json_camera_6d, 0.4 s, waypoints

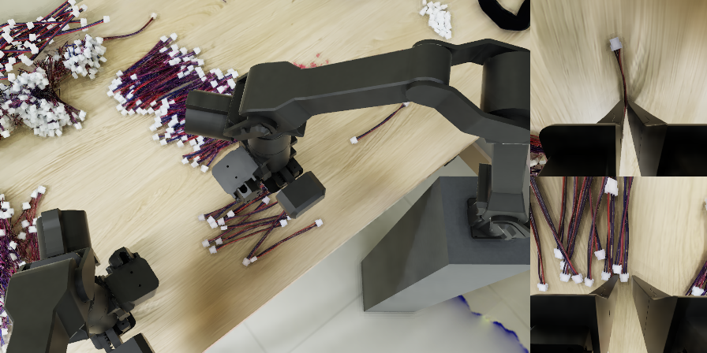R 10 -4 831, 2 35 94, -59 -75 30, 15. L -214 201 760, 0 35 94, 58 77 -29, 2. Camera 796, 0 -34 -94
{"right": {"position": [0.010, -0.004, 0.831], "rotation": [-0.804, 0.563, -0.190, -0.594, -0.748, 0.296], "gripper": 0.015}, "left": {"position": [-0.214, 0.201, 0.760], "rotation": [0.817, -0.541, 0.197, 0.576, 0.766, -0.286], "gripper": 0.002}}

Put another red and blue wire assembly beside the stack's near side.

{"right": {"position": [0.010, -0.002, 0.836], "rotation": [-0.803, 0.566, -0.188, -0.596, -0.746, 0.297], "gripper": 0.016}, "left": {"position": [-0.214, 0.201, 0.760], "rotation": [0.817, -0.541, 0.198, 0.576, 0.765, -0.287], "gripper": 0.000}}
